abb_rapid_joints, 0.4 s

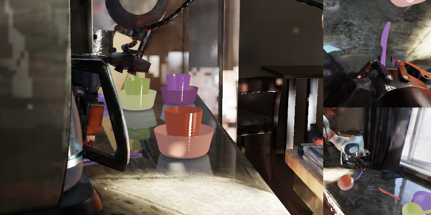R joints 36 23 -25 -116 19 142 -26, 607 134 31, 7 6 -100, -41 91 2, 46. Camera 479 1007 271, -2 -98 -19, -100 2 0
MoveAbsJ [36.3,23.1,-25.3,-116.1,19.0,142.3,-26.1], vmax, fine, tool0;
g_MoveTo 46.3;

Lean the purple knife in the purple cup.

MoveAbsJ [35.7,25.3,-24.6,-116.1,20.0,145.8,-26.9], vmax, fine, tool0;
g_MoveTo 45.6;
